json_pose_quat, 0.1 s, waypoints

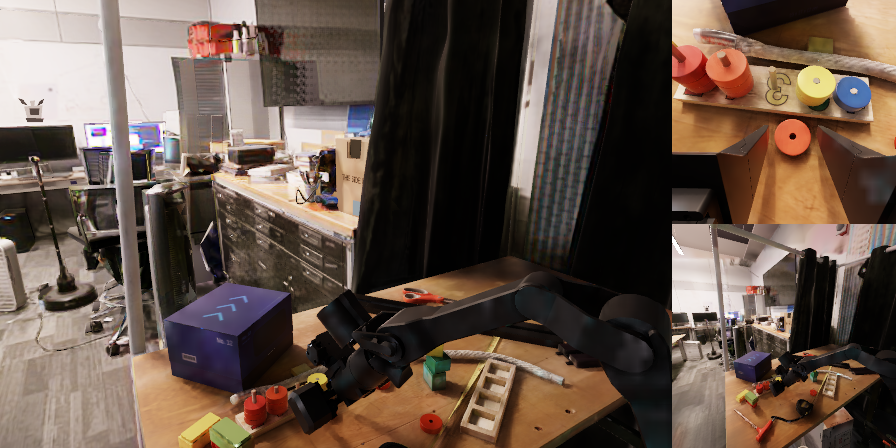R 510 66 26, 64 -1 -77, -1 -100 0, 45. Camera 51 462 506, 71 -65 -27, -68 -73 -2
{"arm": {"position": [0.510, 0.066, 0.026], "rotation": [0.004, 0.940, -0.006, 0.341], "gripper": 0.045}}

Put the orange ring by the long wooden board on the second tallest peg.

{"arm": {"position": [0.510, 0.066, 0.016], "gripper": 0.028}}
